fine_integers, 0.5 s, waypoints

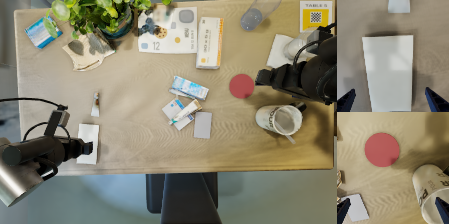R 364 -253 195, 4 -2 -100, -33 -94 1, 102. L 213 345 78, 3 -1 -100, -14 -99 1, 83. Camera 333 25 699, -5 2 -100, -3 -100 -2
36432,-25288,19517,30836,-5272,668,10247,21349,34485,7837,31262,-2134,510,8320

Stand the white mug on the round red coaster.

27025,-32530,20200,31157,-3871,46,10340,21347,34487,7834,31262,-2129,522,8380
